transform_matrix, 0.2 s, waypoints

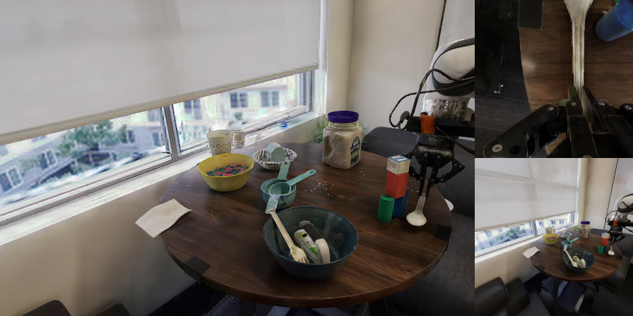R 445 -129 36, -3 29 -96, 99 17 2, 9. Camera 292 604 423, 69 -61 -39, -69 -72 -9
matrix: -0.163 0.986 -0.032 0.445 0.943 0.165 0.290 -0.129 0.291 0.017 -0.957 0.036; gripper: 0.009

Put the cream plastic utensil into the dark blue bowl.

matrix: -0.145 0.989 -0.041 0.440 0.945 0.151 0.289 -0.130 0.292 0.003 -0.956 0.066; gripper: 0.000
